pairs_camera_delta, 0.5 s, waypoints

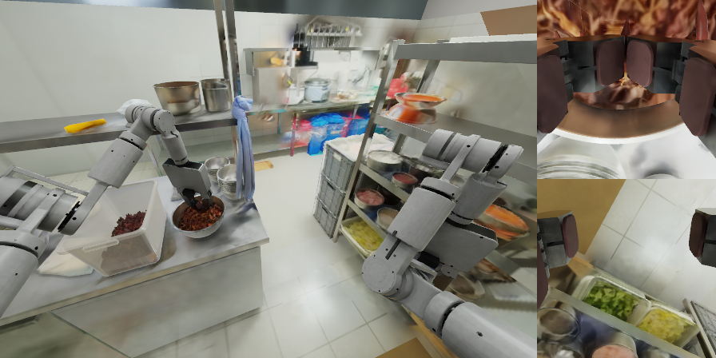R 457 330 605, 2 81 58, -75 -38 55, 101. L -312 144 861, 1 71 70, -97 -18 19, 12. Base. Camera 683, -1 -82 -58

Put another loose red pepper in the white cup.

R: position x=+0 y=+0 z=+0 rotation rx=+0.0 ry=+0.1 rz=+0.1 | L: position x=+5 y=-21 z=+1 rotation rx=+0.1 ry=+0.0 rz=+0.0 grip=+1 | base forward=+0 left=+0 turn_left=+0.0
